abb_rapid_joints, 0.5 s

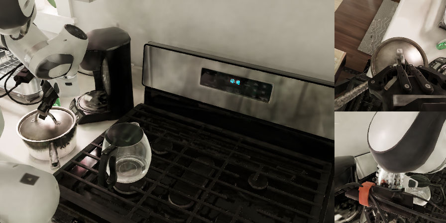R joints 18 3 14 -138 45 140 64, 400 334 149, -13 47 -87, 93 35 5, 13. Camera -208 -478 778, 72 41 -55, 49 -87 0
MoveAbsJ [17.7,3.1,13.5,-137.6,45.0,139.8,64.2], vmax, fine, tool0;
g_MoveTo 13.0;

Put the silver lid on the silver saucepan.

MoveAbsJ [16.8,10.8,12.4,-128.1,34.0,130.2,60.5], vmax, fine, tool0;
g_MoveTo 0.6;
